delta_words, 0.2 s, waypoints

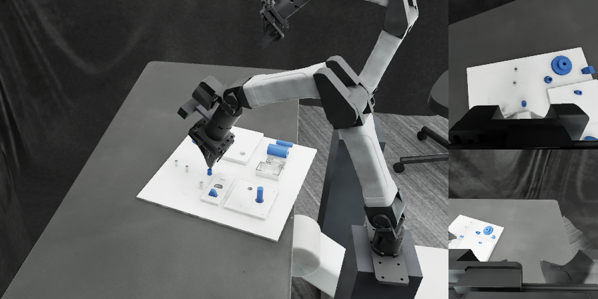R 130 600 1353, -74 67 5, 10 4 99, 74. L -27 771 960, -40 88 26, 55 0 84, 30. Camera 829, 0 61 80, 100 0 0

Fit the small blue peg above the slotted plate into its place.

L down 10 away 3 ccw 1 open 2
